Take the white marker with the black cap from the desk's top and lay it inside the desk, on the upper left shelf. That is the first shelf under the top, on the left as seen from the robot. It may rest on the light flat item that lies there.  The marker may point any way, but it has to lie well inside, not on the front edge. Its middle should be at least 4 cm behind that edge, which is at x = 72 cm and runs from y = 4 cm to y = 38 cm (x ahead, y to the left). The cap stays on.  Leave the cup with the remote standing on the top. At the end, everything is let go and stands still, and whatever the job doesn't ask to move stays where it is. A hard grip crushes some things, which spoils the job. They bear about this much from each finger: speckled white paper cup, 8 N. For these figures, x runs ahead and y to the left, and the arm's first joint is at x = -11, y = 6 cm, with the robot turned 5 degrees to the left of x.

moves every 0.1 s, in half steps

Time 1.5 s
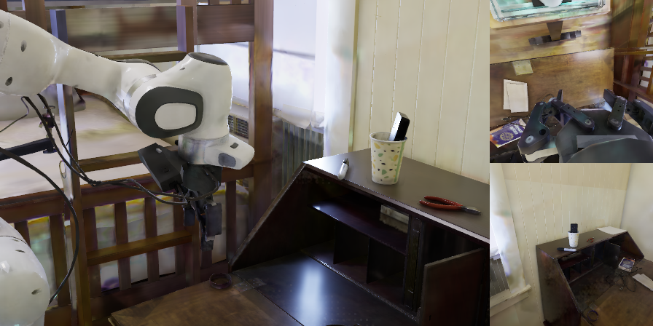C517 R479622512492599511457487589089e384532442

R509498509502500496460
R516496518503500492460
R539490546508502481461
R560486570511504473472
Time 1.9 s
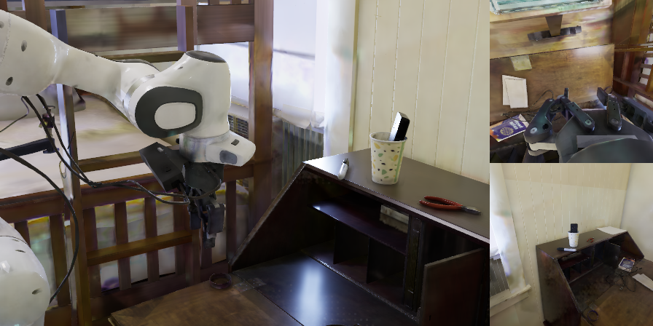C517 R482621515497599513456487589061e385531443

R586482601516504462482
R603478625517504454492
R614478640517502450500
R623478647516500448500
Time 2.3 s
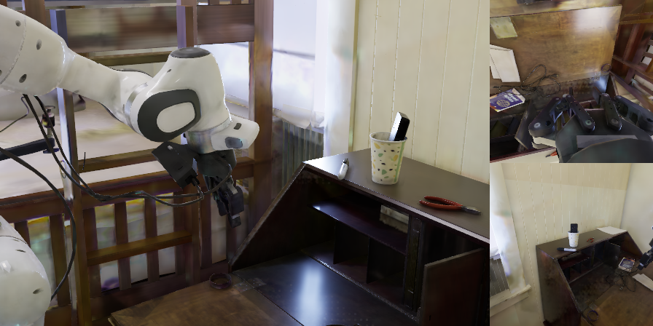C517 R496618532521595523454489588048e389530448

R629480649514498446500
R637482648512498446500
R641484647514492448500
R643486649515486452500
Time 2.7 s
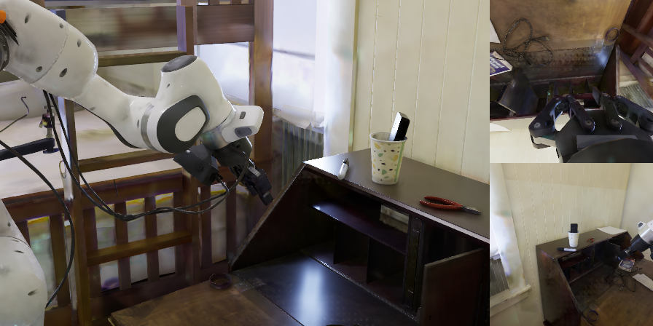C517 R513614553546583531449496586048e400527459

R646490651519474456500
R646492655522466459500
R632496640523466467500
R616498624521466475500
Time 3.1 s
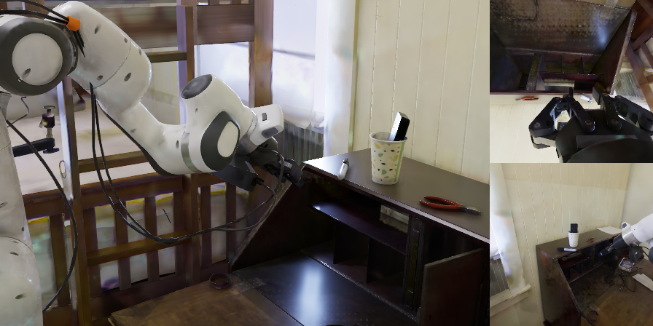C517 R530613572556569547436500577048e420529471

R610498619522466479500
R606492621524462477500
R612486624526462479500
R619488630528462479500
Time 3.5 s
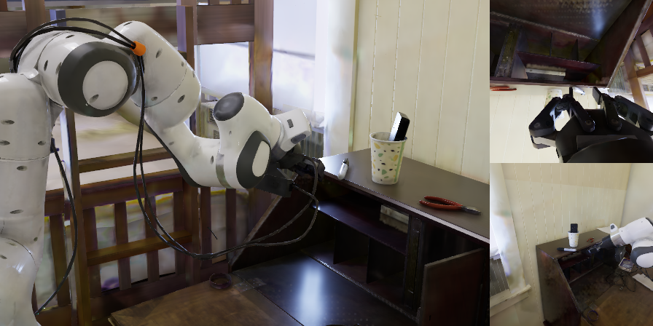C517 R542614588553559562424500565048e441536475

R614490620524468483500
R607492609523472485500
R584490585517480488500
R565488563513486490500
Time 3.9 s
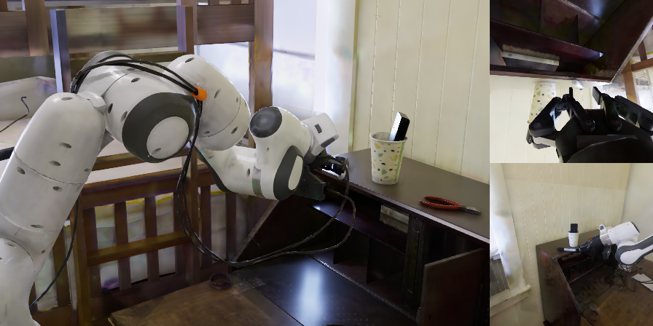C517 R554615601547550573417499555048e461548475

R545486541509492493500
R527484525505494493500
R518484514501496494500
R511486509499496494500
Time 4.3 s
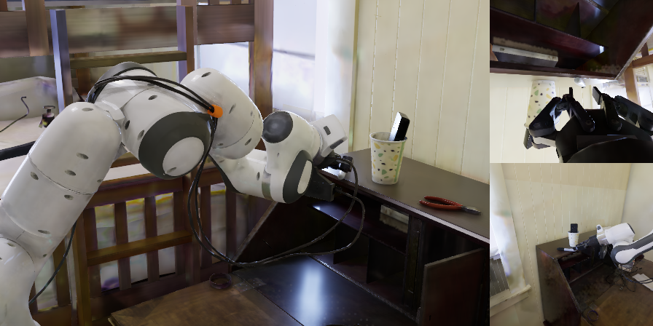C517 R558615604546547575416498554048e466553476

R509488507
R509490505
R508494503
R506498501
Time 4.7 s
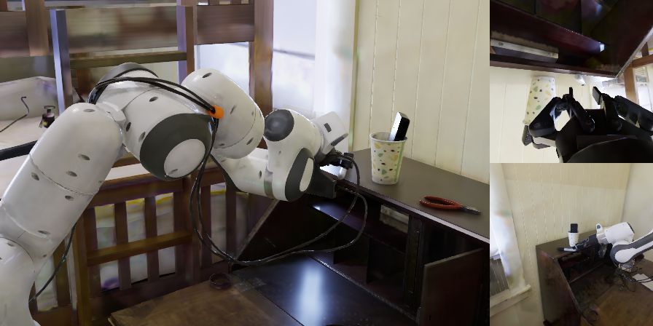C517 R558613605546546575415499553048e466554476

R504502500
hold
hold
hold
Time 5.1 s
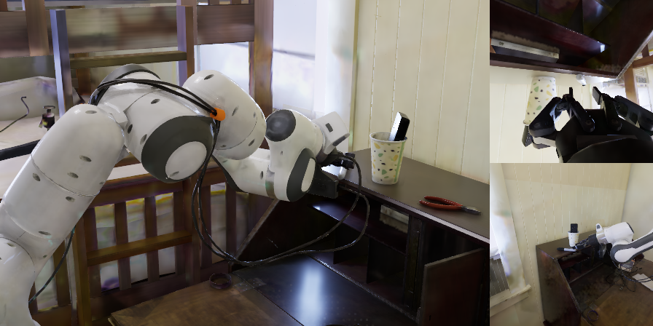C517 R559613605546547575415500552048e467554476

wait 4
R503502506
R508506515
R515518528
R523530542
R523538540
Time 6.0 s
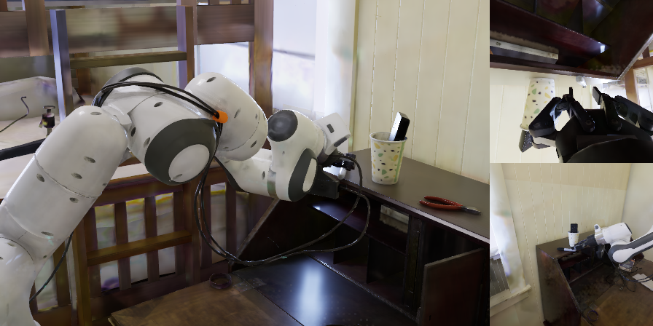C517 R560616608546548575415500552048e468556477

R520540534
R517532522
R514522515
R511508509504502498460
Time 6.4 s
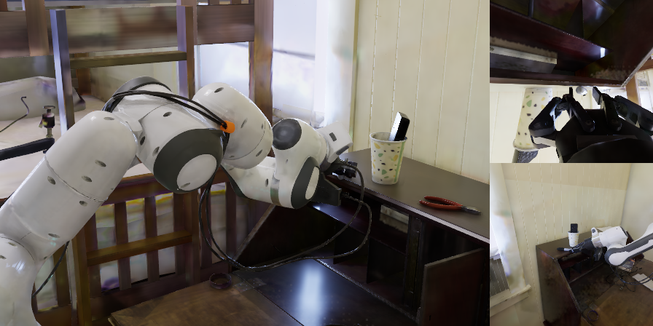C517 R561621610545548575414500552047e470560480

R509500507504502498460
R505498508504502498460
R505500506502502498465
R503500506502502498475
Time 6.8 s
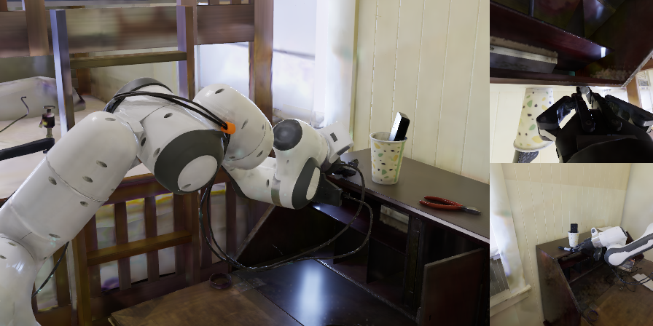C517 R562621611545548575414500552018e470560481

R503500506502502498483
R503500506504502500483
R500500504502502500483
hold
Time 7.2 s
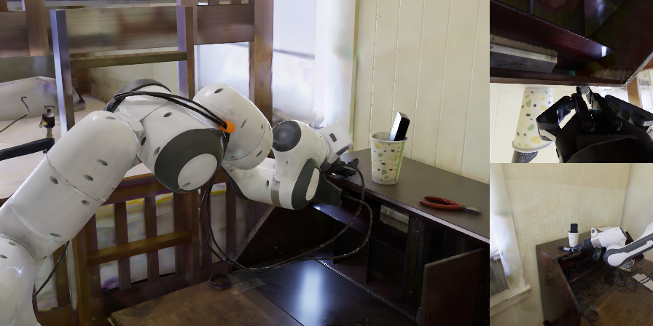C517 R562621611546547575415500552017e470561482

hold
hold
hold
R500494496
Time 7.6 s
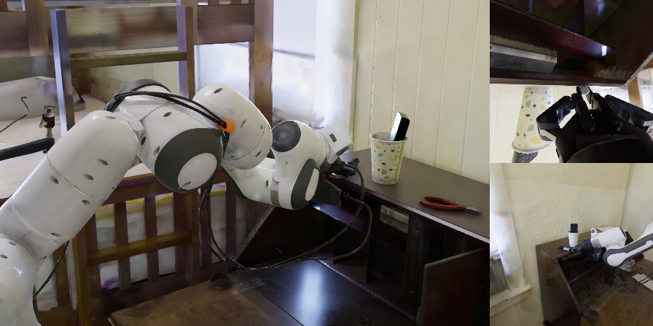C517 R562621612546547575415500553017e470561482

R500486496
R497476494
R495464491
R490460483
R485460475
R485472475
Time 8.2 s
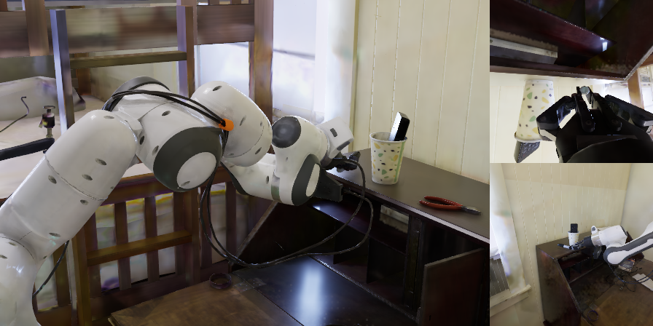C517 R563616611547545576415500553017e469560481

R481484478
R480494480494498503490
R480498484494498503490
R482498484494498503490
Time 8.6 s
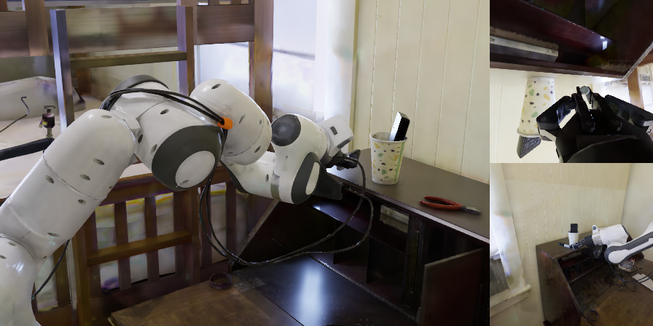C517 R563615611547545576415499553017e469559480

R482498486494498503490
R486496485
R489496489
R493498493
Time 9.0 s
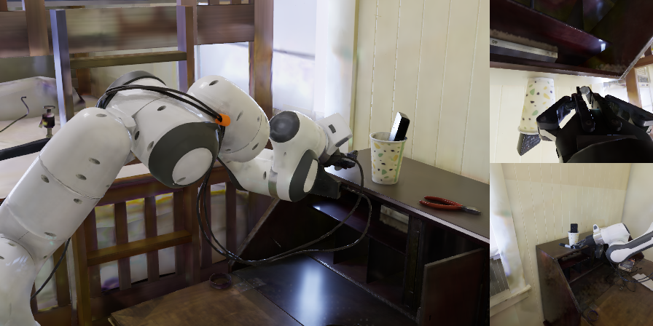C517 R561615609546547575415499552017e468557478

hold
hold
hold
R504500504
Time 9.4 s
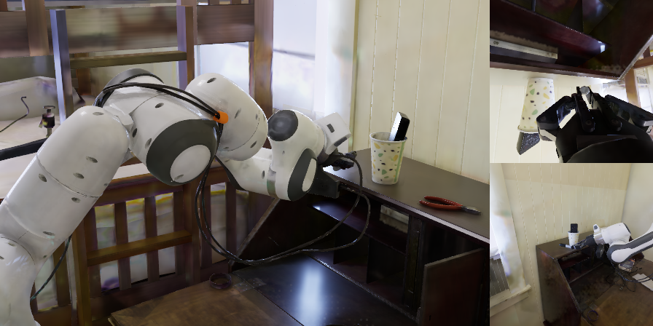C517 R560615608546547575415500552017e468556478

R504500504
R504500504
R504500504
R504500504
R504500504
R504500504
R504498504
R504500504
R504498504
R504500504
R504500504
R502500504
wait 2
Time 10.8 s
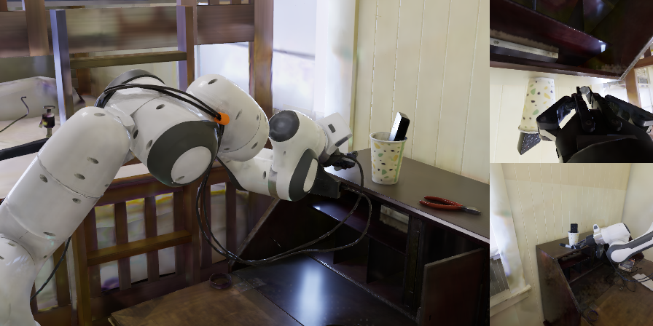C517 R561615608546547575415500552017e468557478

hold
hold
hold
hold
hold
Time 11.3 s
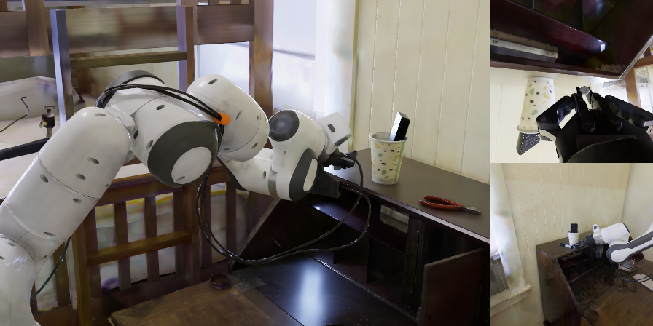C517 R561615609546547575415500552017e468557478

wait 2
R493498489
R483496478
R465492456500504500490
R447488436
R417490405496506500490
R394492379492508501490
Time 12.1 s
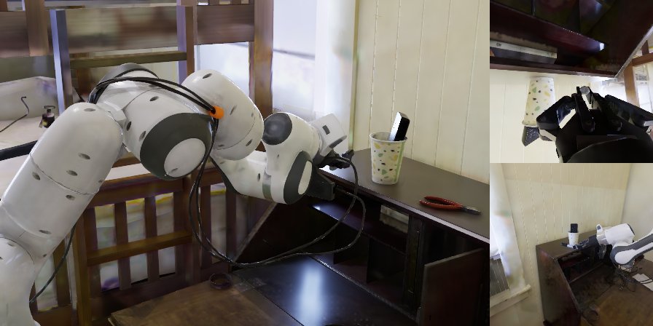C517 R556613604547545576415498553017e464552476

R381508368490510503490
R374526365487512506490
R388556382485514506490
R402576398485516506490
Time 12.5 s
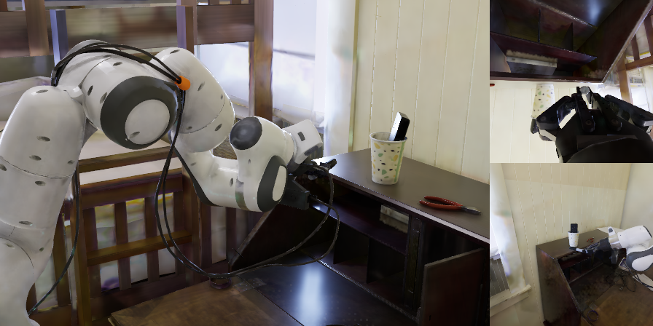C517 R543617591548548573417498556017e453542472

R436588433489516505490
R464590462490514501490
R500584496492510497490
R528580521495508494490
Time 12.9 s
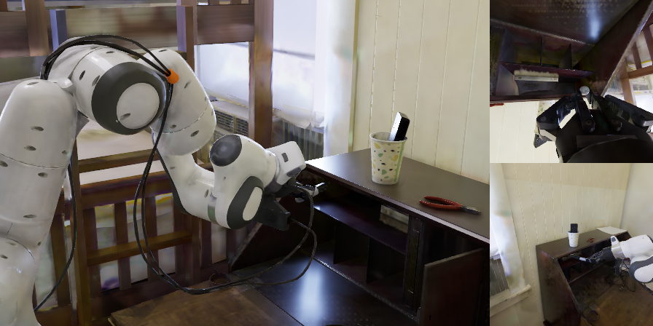C517 R537628588550553568421497561017e449540477

R560574550499506494490
R589572573503504492490
R608566589505502489490
R620562597507502489490
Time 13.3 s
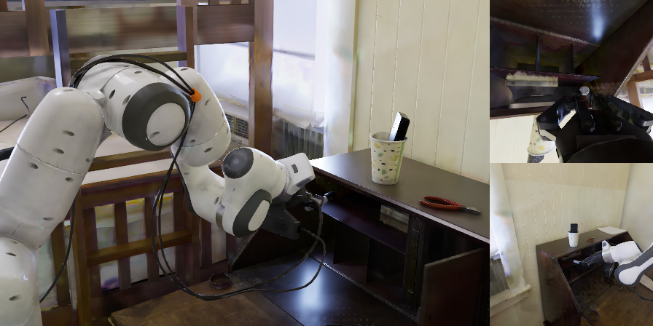C517 R544637597552552568421498562017e456549486

R617556596507502489490
R613550592505502491490
R600540583503504494490
R591530574501504494490
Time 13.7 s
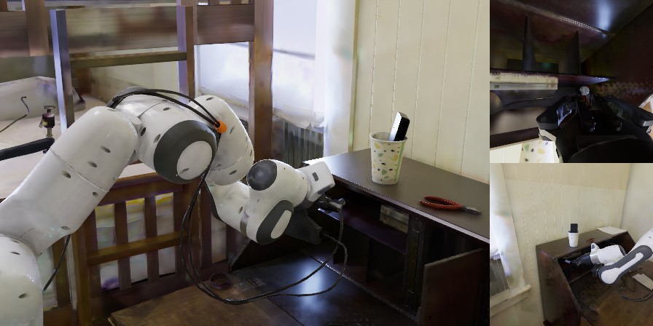C517 R559644611554548569421498562018e466565496

R573524560
R562520549
R550522535
R543524523
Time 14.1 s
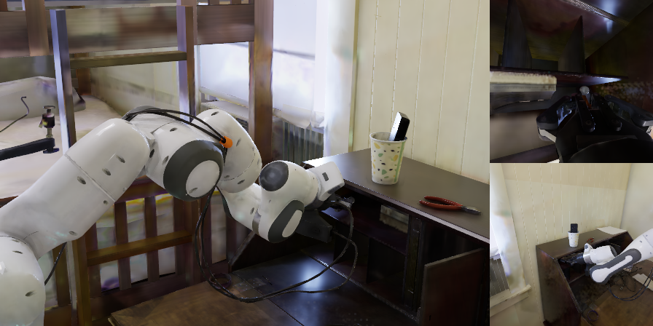C517 R565646619554547570421499562018e468574502

R534524512
R527526507
R522520502
R518514498
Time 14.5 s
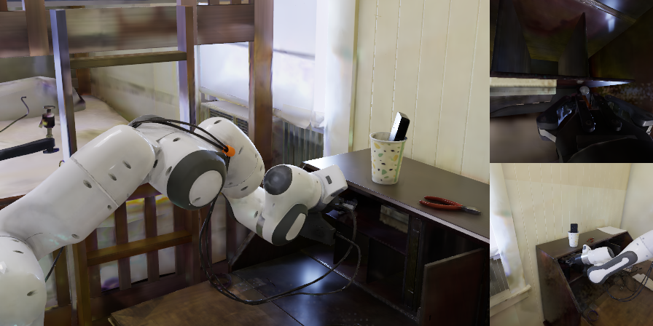C517 R567649621555546570422499562018e469579503

R515510494
R513508492
R511508493
R511508493
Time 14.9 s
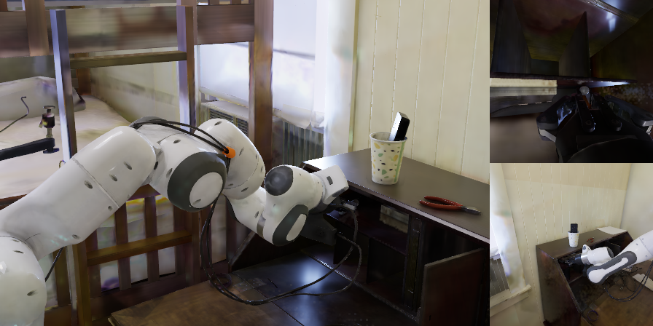C517 R568649621555546569422499562018e470580504

R509508493
R506506495
R502504498
hold
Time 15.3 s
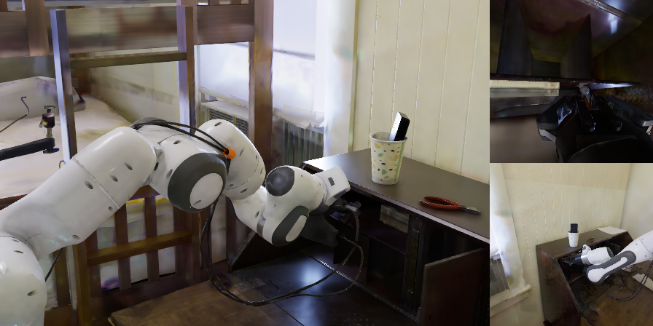C517 R569650620556547569422500563018e470580504

hold
hold
R500498500500500500528
R500498500500500500528
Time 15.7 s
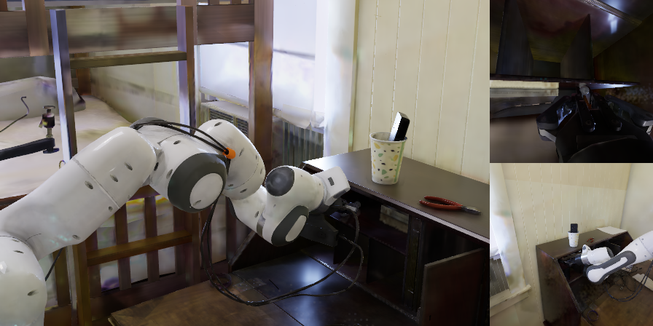C517 R569650621556547569422500563022e470580504

R500498500500500502527
R500500500500500502519
R500500500500500502509
hold
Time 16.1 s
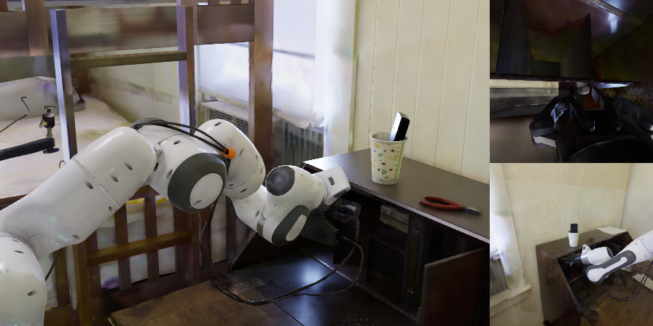C517 R569650621555547569422500563046e470580504

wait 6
R495496492
R490490485
R472480465
R456470447498500502500
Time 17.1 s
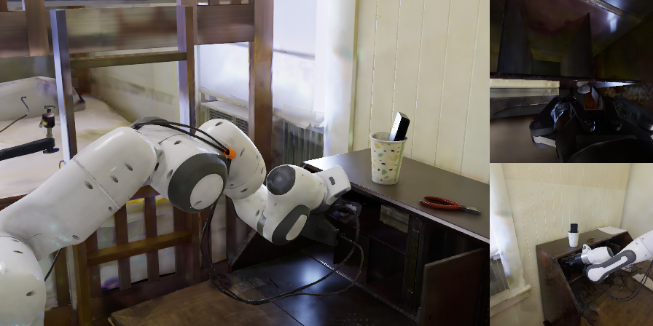C517 R569649620555547569422499563046e470580503

R435462423496498502500
R419456406492498503500
R415458403490498503500
R415464403490498503500
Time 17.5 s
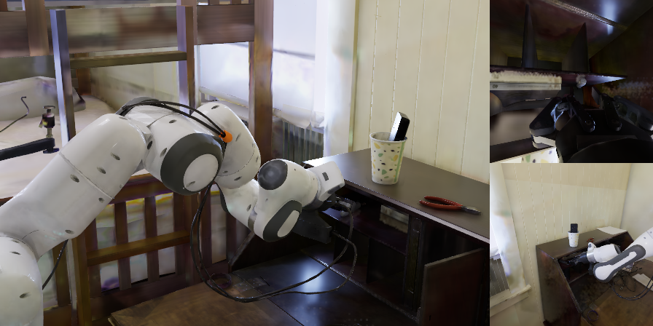C517 R563644612555548568422499563046e468568497

R424474418492498503500
R436482433494500503500
R452488451
R464492466
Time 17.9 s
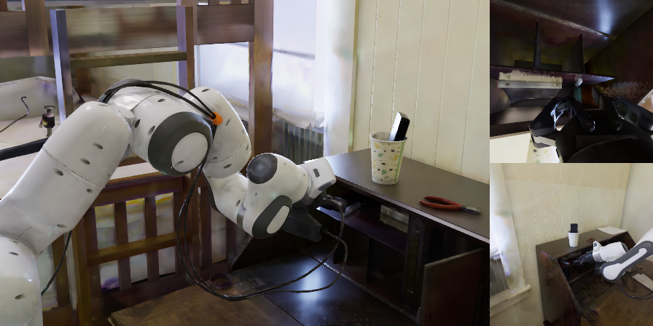C517 R557642605554551567422499563046e464560493

R473494473
R479494476
R483492478
R486494481
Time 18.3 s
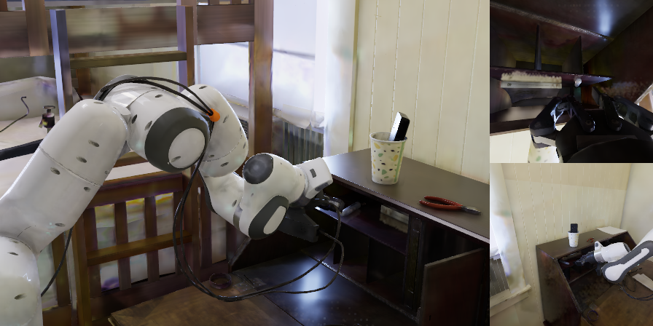C517 R555641603554551567422499563046e463558492

R489496487
R493498493
R498502496
hold
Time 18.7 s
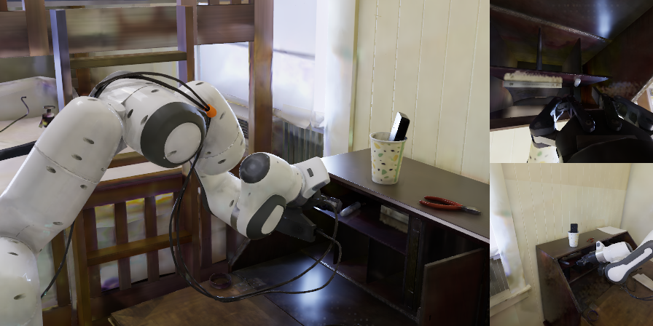C517 R554641602554551567422500563046e462556491

R502502502
R504502504
R503500506
R503500506
R503500506
R503500506
R503500506
R503500506
R503500506
R503500506
R504500504
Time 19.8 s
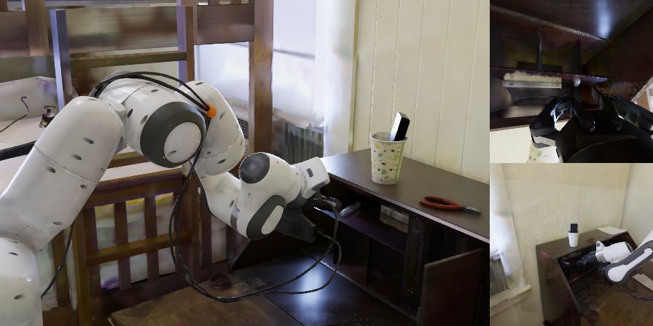C517 R554641602554551567422500563046e462556491

R504500504
R504502502
R504504502
R502504502
R502504502
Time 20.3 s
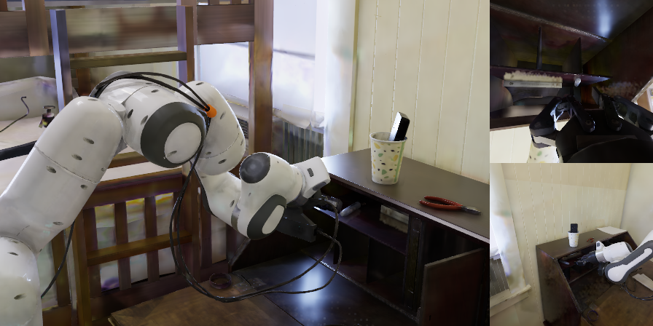C517 R554641602554551567422500563046e462556491

hold
hold
hold
hold
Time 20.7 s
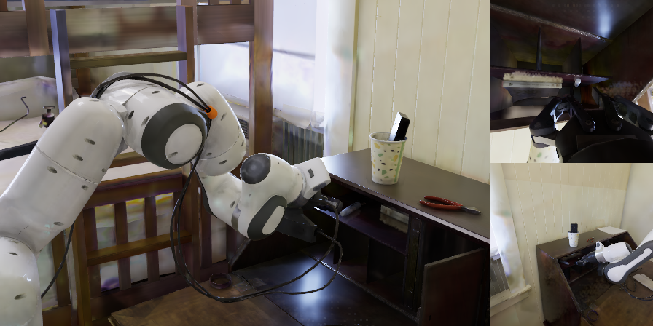C517 R554641602554551567422500563046e462557491

hold
hold
hold
hold
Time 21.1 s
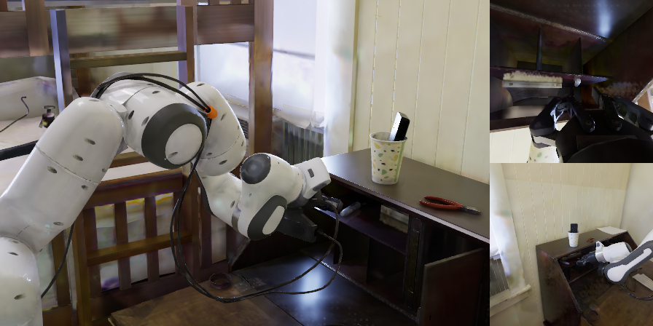C517 R554641602554551567422500563046e462557491

hold
hold
hold
hold
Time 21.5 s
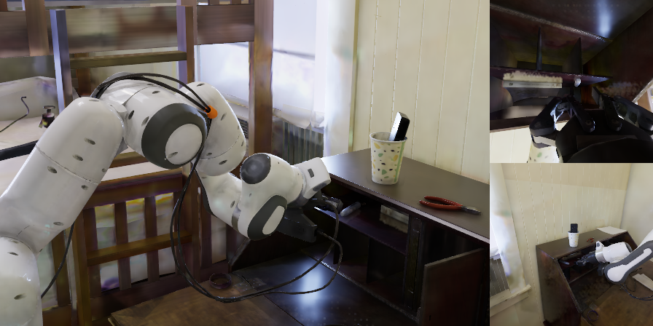C517 R554641602554551567422500563046e462557491

hold
hold
hold
hold
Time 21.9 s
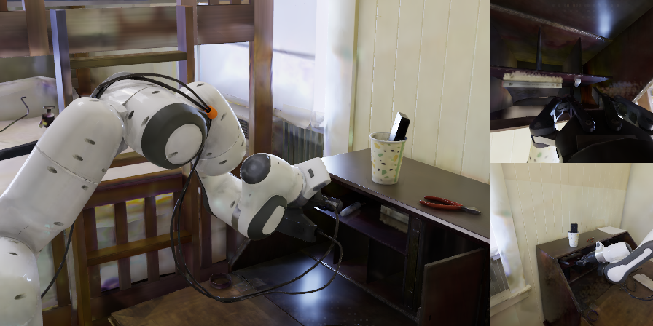C517 R554641602554551567422500563046e462557491

done
